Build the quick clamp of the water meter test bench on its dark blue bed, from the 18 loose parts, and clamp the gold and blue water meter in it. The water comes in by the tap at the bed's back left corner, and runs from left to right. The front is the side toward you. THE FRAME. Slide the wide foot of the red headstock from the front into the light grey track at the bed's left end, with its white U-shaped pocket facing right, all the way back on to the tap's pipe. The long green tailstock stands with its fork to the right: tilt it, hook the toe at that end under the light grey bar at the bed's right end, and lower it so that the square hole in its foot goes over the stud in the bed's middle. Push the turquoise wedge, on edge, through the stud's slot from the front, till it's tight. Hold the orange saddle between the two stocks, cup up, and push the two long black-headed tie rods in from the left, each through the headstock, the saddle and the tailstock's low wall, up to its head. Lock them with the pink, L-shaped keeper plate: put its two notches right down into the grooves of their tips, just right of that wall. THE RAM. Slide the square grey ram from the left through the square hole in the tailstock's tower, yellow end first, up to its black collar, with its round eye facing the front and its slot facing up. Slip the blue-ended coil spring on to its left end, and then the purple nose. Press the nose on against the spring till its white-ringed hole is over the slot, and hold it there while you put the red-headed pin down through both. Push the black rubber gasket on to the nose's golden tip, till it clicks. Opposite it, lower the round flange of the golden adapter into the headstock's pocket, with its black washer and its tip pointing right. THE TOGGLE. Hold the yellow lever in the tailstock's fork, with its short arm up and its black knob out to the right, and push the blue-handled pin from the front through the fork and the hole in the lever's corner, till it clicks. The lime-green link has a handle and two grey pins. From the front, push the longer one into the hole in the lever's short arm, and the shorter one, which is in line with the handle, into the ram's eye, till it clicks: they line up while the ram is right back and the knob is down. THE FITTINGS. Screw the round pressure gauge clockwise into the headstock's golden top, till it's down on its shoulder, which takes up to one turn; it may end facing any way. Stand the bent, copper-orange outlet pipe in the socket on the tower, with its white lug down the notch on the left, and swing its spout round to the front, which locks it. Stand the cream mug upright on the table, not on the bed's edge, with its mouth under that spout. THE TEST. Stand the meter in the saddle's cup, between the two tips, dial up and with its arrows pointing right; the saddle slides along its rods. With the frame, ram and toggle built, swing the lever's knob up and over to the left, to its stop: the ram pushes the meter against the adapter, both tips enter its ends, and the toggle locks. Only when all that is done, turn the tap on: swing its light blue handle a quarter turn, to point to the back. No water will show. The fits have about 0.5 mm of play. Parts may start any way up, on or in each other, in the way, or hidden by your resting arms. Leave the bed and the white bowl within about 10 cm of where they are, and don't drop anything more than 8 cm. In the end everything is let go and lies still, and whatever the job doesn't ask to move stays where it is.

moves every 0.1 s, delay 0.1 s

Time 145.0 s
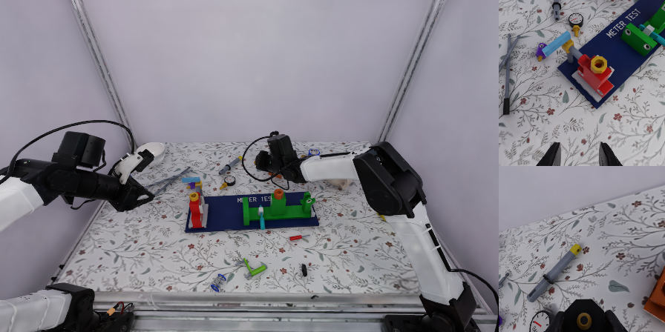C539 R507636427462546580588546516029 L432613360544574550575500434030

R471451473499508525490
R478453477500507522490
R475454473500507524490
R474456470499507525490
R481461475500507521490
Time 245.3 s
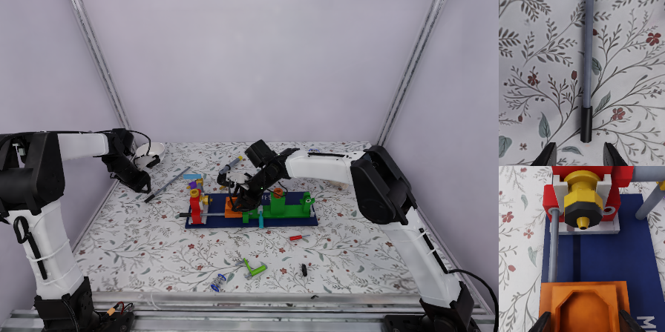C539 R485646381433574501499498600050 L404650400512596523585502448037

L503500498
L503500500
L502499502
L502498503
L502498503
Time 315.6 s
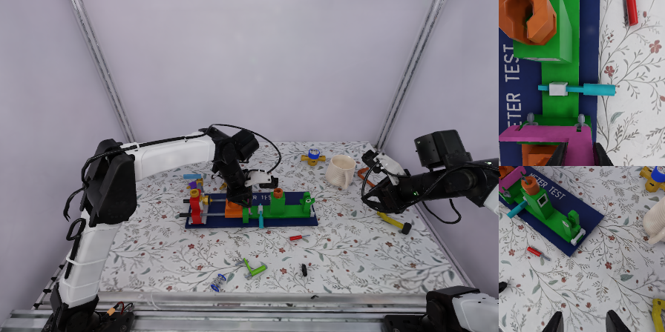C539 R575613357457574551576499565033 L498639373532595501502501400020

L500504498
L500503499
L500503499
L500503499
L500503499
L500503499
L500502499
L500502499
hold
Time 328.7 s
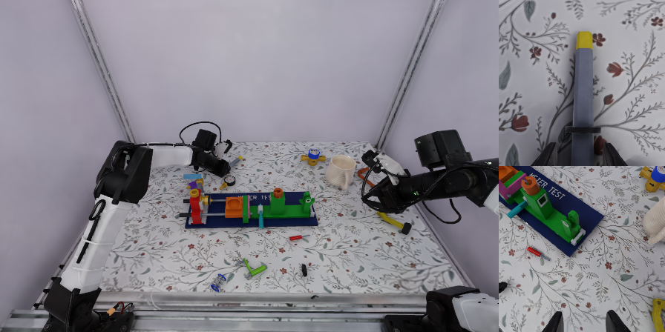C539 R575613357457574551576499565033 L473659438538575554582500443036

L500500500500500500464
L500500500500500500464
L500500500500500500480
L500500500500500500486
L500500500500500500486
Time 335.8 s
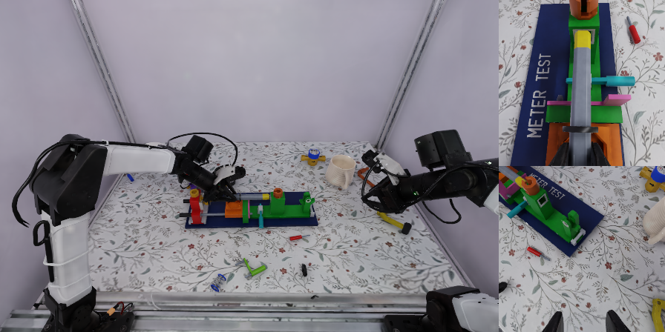C539 R575613357457574551576499565033 L487641381572570502501502400016

L501507500
L500508501
L500509501
L500509501
L500509500
L499509500
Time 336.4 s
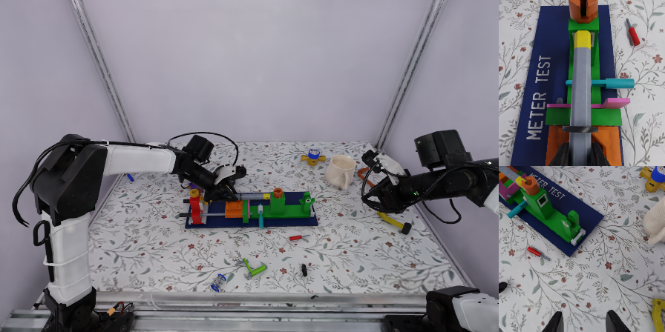C539 R575613357457574551576499565033 L488640381572570502501502400016

L499508500
L499506501
L499503501
hold
hold
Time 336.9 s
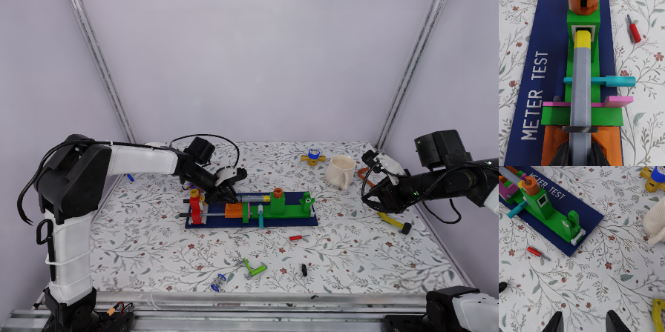C539 R575613357457574551576499565033 L488642381571570501502500400016

hold
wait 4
L502500500
L502500500
L503500499
L503500499
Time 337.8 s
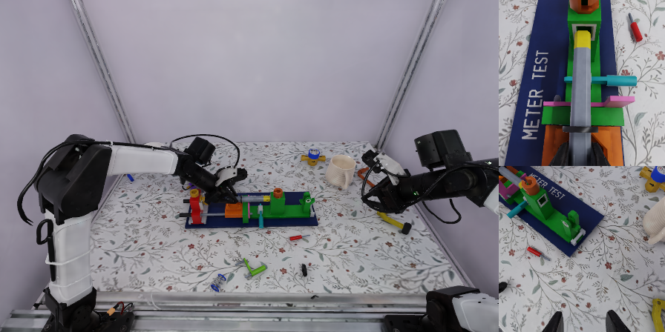C539 R575613357457574551576499565033 L488643381571571502502500400016

L503499499501499500490
L503499500
L502499500
hold
L500500500
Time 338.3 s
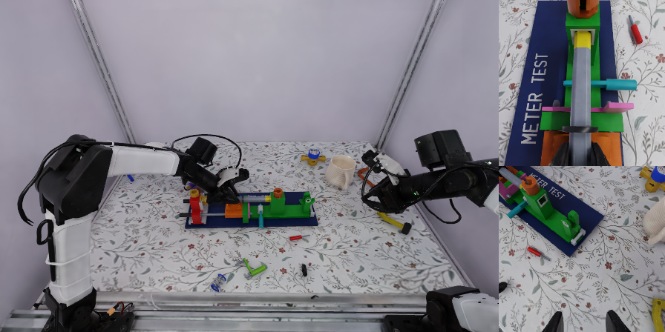C539 R575613357457574551576499565033 L489643381570571502502501400016

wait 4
L502499500
L503498500
L505498501
L506498501
L508498501
L509498501
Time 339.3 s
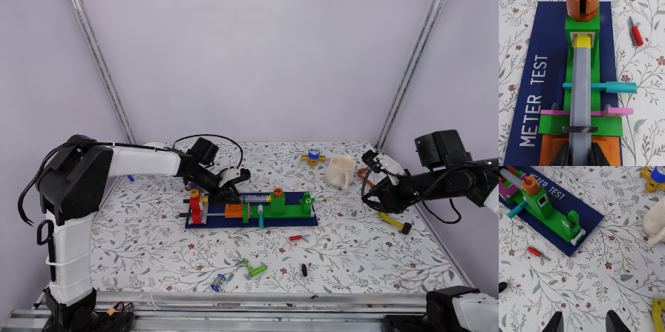C539 R575613357457574551576499565033 L490643381570571503503501400016

L509498501
L509499501
L507499501
L506499501
L504499501
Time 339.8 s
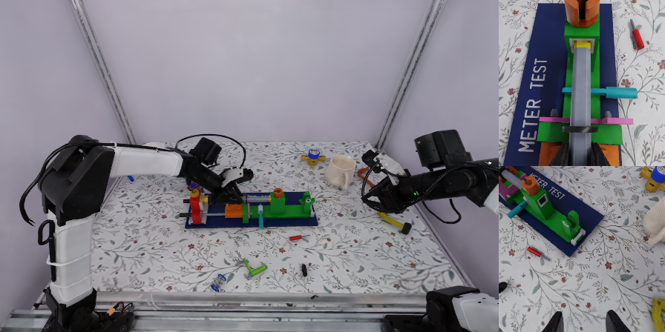C539 R575613357457574551576499565033 L492642380570571504504501400016

L504499501
L503499501
L502499501
hold
hold
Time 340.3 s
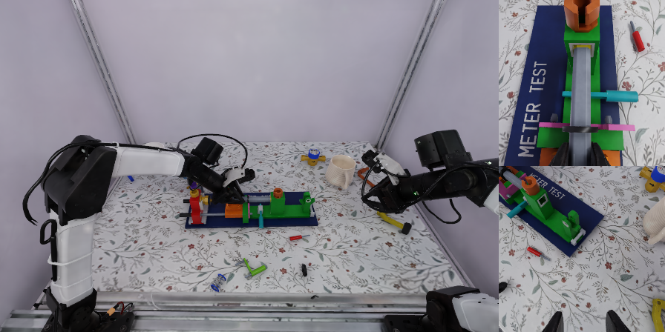C539 R575613357457574551576499565033 L493642381570571503503502400016

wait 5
L502499499
L504499499
L507499499
L509499500
L511499501
L513498501
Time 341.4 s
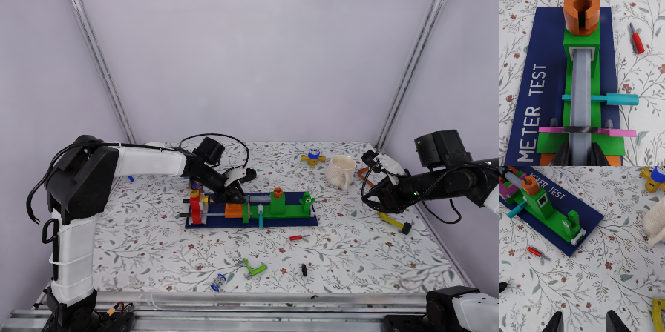C539 R575613357457574551576499565033 L495642381570571503502501400016

L514498500
L513498500
L511498500
L510499501
L511499501
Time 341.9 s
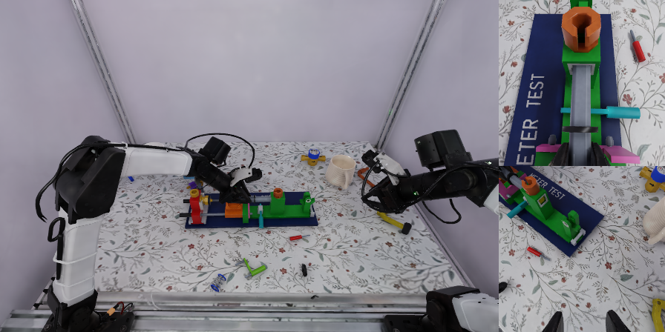C539 R575613357457574551576499565033 L499643381570571502502501400016

L510499501
L508499501
L507499501501500499490
L505499501
L504499501
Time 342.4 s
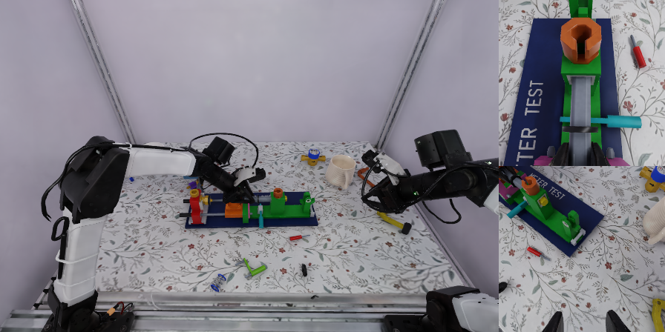C539 R575613357457574551576499565033 L501643381571571502502501400016

L503499501
L503499500
L503499501
L503499501
L502499501
hold
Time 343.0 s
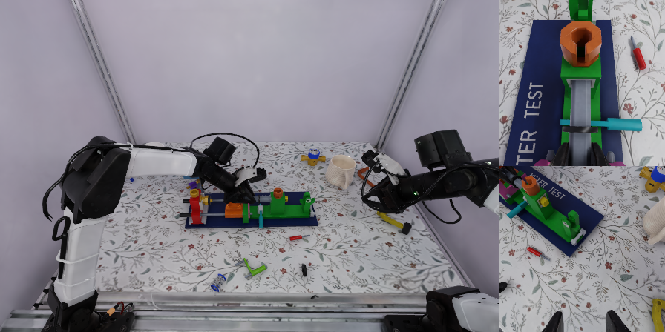C539 R575613357457574551576499565033 L502643381571571502502501400016

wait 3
L502499501
L503499502
L505499502
L507499502
L509499502
L509499502
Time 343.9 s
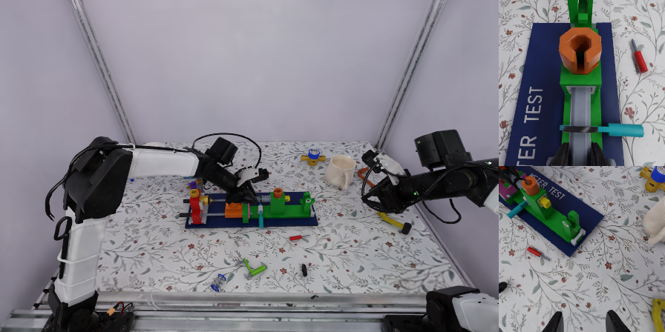C539 R575613357457574551576499565033 L504643381571570502501501400016

L507499501
L507499501
L508499501
L508499501
L507498501
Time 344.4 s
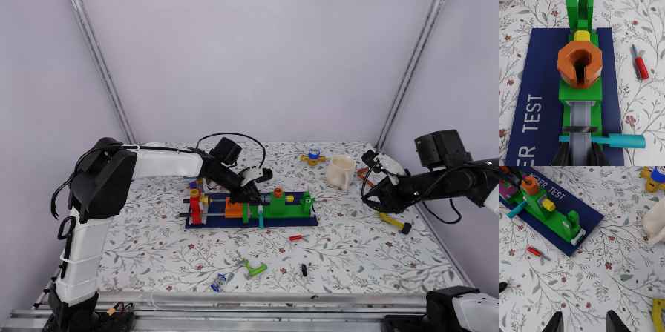C539 R575613357457574551576499565033 L507643381571570502502501400016

L505498501
L503498501
L501499501
hold
hold
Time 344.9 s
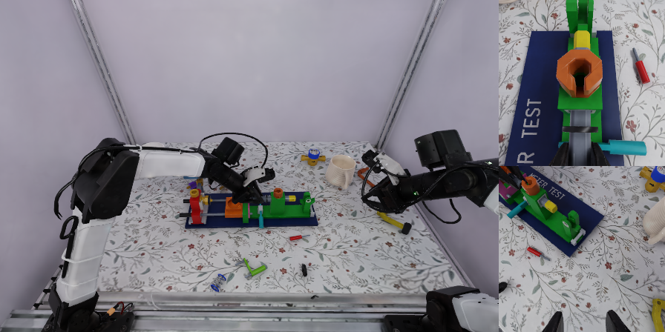C539 R575613357457574551576499565033 L508643381571570502502501400016

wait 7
L503498501
L506497500
L509497500
L510497500
L510496500
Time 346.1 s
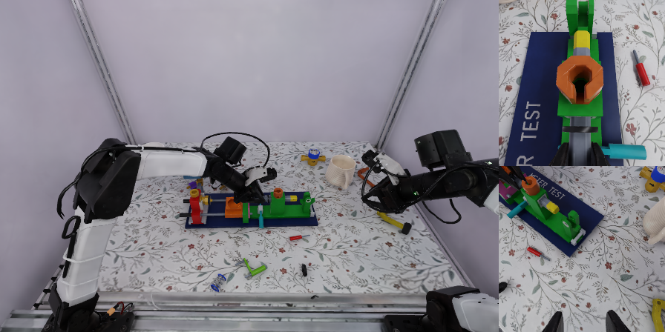C539 R575613357457574551576499565033 L510643381570571502502501400016

L509495500
L508495500501500498490
L508494500502501496490
L509493499503502496490
L510493499503502495490
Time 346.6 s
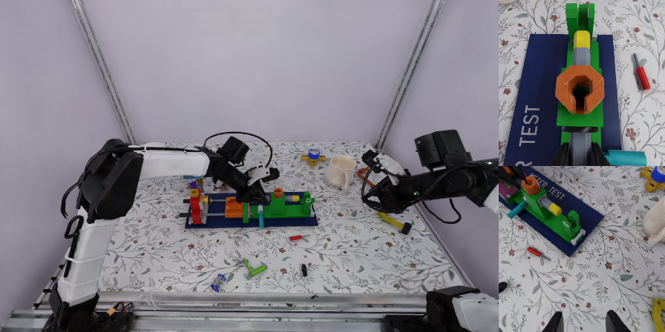C539 R575613357457574551576499565033 L511643381570571502502500400016

L510493499503502495490
L510493499503502495490
L510493499503502495490
L510493499503502495490
L510493499503502495490
L510493499503502495490
L510493499503502496490
L509493499503502496490
L509493499503502496490
L509493499503502496490
L509493500503502496490
L509493500503502496490
L509493499503502496490
L504497501502501498490
L498501502500499500490
L498500502500499500518
L499501501500499500518
L499500501500500500516
L491507498497499504500
L488509498496499505500
L488509498496499505500
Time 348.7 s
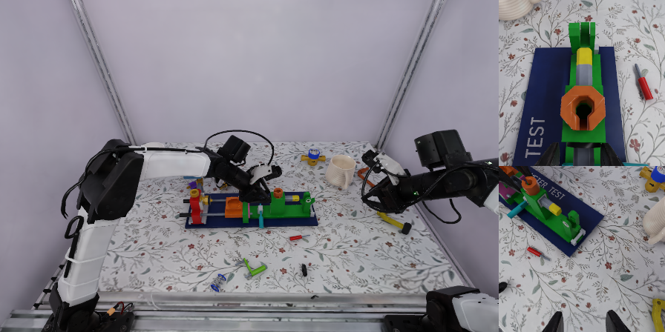C539 R575613357457574551576499565033 L514640382573568504502504400032

L488509498496499505500
L482505496496499506500
L477501493495500507500
L471493494496500506500
L466483496497499504500
L466475503500497502500
L468473508501495501500
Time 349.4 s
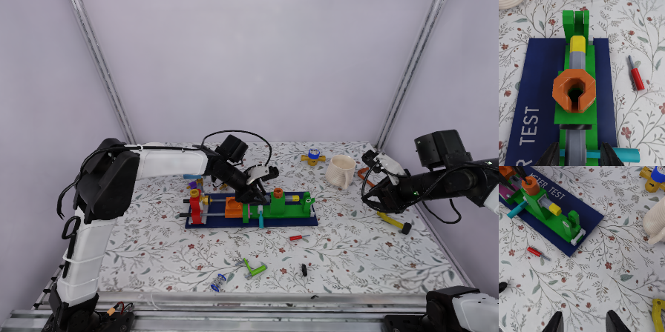C539 R575613357457574551576499565033 L510639380571570501502500400032

L469477497501493502500
L468483485499491503500
L466491470498486503500
L468492467499481502500
L474495470500480501500
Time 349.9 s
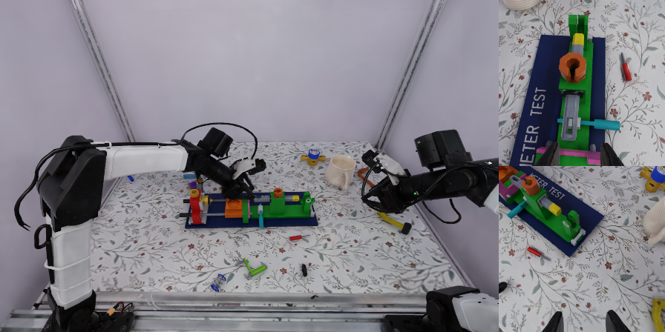C539 R575613357457574551576499565033 L500631376571570507510500400032

L479498470501479500517
L481502472501477500517
L480506477501478501511
L479506477501476501500
L478507478501475500500
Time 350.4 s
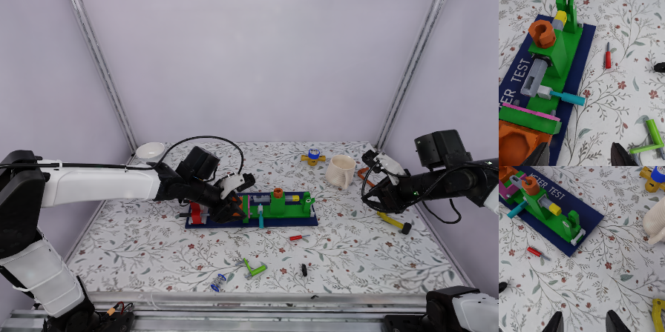C539 R575613357457574551576499565033 L493631360569570519528499404049

L477510478501476501500
L476512476500475502500
L476513477500474502500
L474515478500475502500
L472518477500474503500
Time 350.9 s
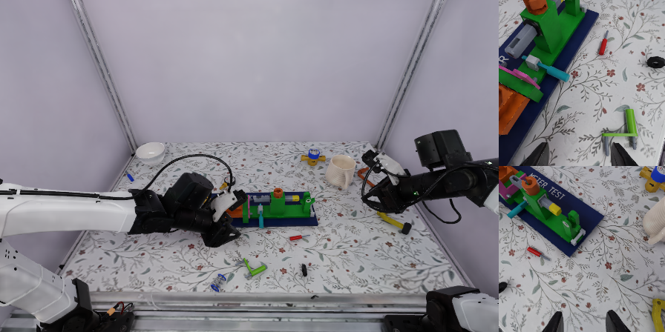C539 R575613357457574551576499565033 L488634345563571532546498411049

L471518479501472503500
L472518481502473503500
L470519479502472503500
L468520479503470503500
L469519485503472503500
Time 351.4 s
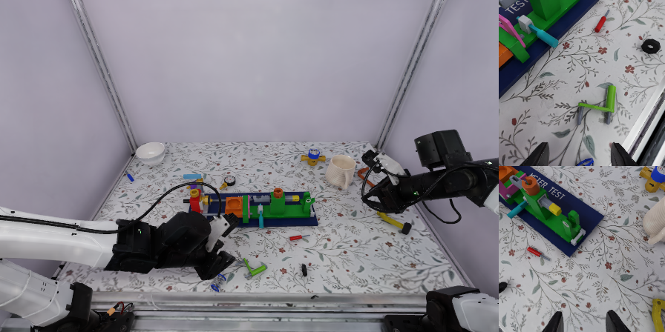C539 R575613357457574551576499565033 L484639331556571542562497422049

L469520487503473503500
L469519492504473503500
L470519495505475504500
L474521496504479504500
L477520501504481504500
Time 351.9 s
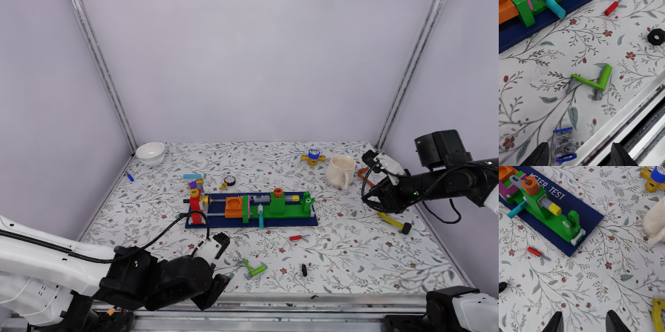C539 R575613357457574551576499565033 L481643319549571551576494436049

L480517504505483503500
L481515505505486504500
L482514507506489505500
L482513510507491506500
L482513512507492507500
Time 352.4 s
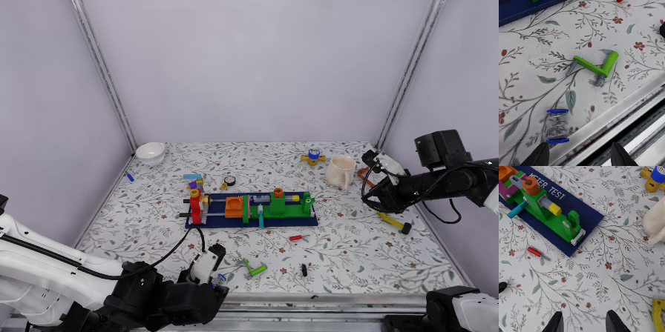C539 R575613357457574551576499565033 L479647315544572554583491445049

L482514511507494508500
L483512511507494508500
L484510511508495507500
L484508511508495507500
L485505512508496506500
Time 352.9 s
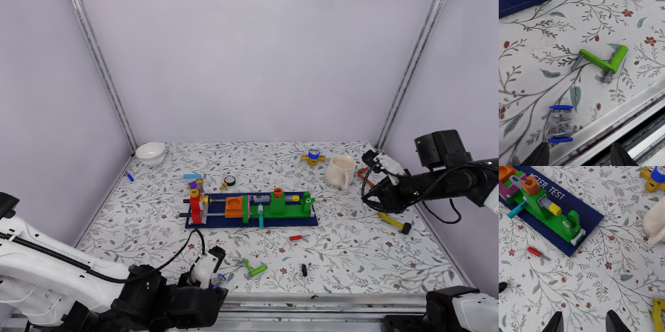C539 R575613357457574551576499565033 L479650316541573555585492447049

L485505512508496506500
L485505512508496506500
L486505511507496506500
L488503509506497505500
L491501506504498503500
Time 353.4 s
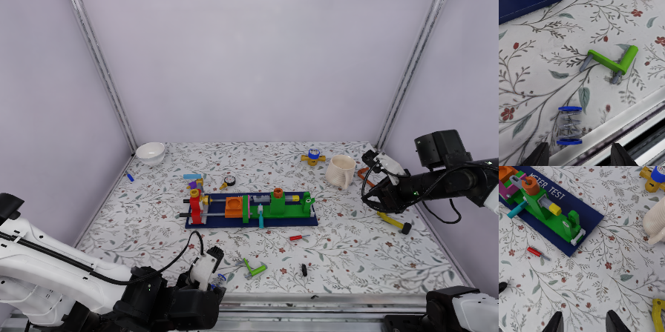C539 R575613357457574551576499565033 L477651317537572559586497449049

L495500503502499502500
L497500502
hold
hold
L502499498
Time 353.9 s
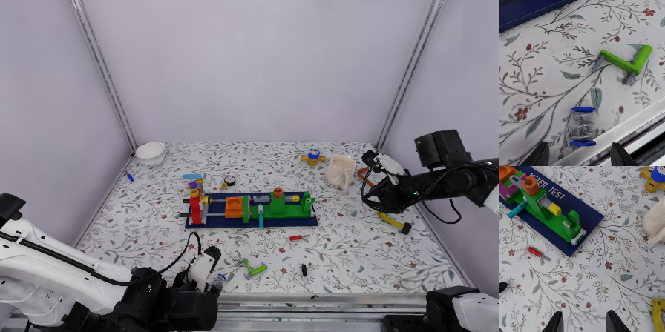C539 R575613357457574551576499565033 L474652319534571562587502450049

L502499498
L502499499
L502499499
L502499499
L502499498
L502499499
L506504503
L509510506500501498500
L510510505
L509515508
L506515509499500499500
L505516509
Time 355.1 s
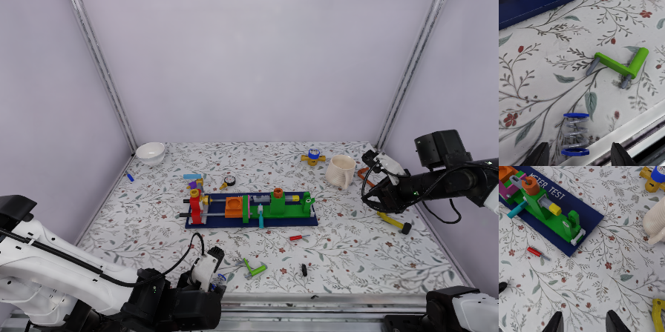C539 R575613357457574551576499565033 L477654319536570562587500450049

L504515508
L504513507
L503511506
L501512506
L499512506
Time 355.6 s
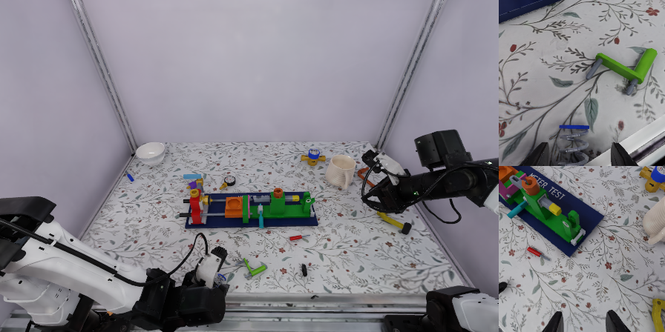C539 R575613357457574551576499565033 L478657322536570562587499451049

L498514507500500502500
L497511506
L499508504
L499505504
L499505504
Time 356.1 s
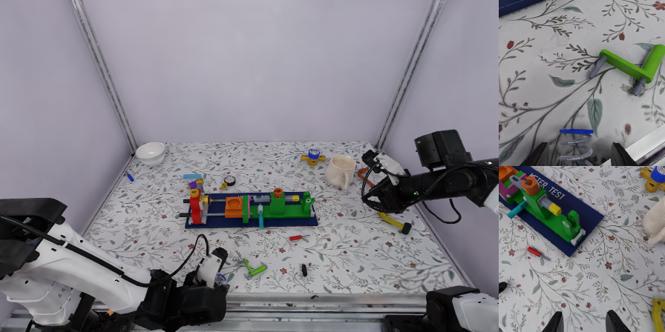C539 R575613357457574551576499565033 L478660322535570562587499451049

L498505504
L498505503
L498505503
L498504501
L499502500
